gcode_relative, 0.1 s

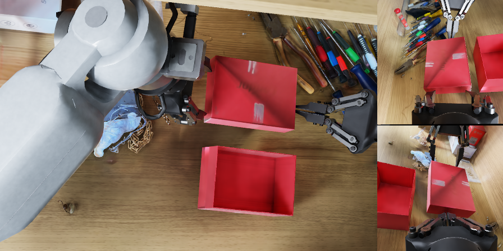R 348 -161 85, 30 67 -68, 94 -8 34, 5. L 362 -16 90, 10 -59 -80, -98 8 -17, 63. Camera 136 210 859, 21 -25 -94, 1 -97 26

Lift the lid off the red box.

T1 G91 G1 X5.2 Y-0.6 Z-13.2 A-0.1 B0.2 C0.0 S5.3
T2 G91 G1 X4.8 Y-0.3 Z-13.4 A-0.1 B0.1 C0.1 S62.3
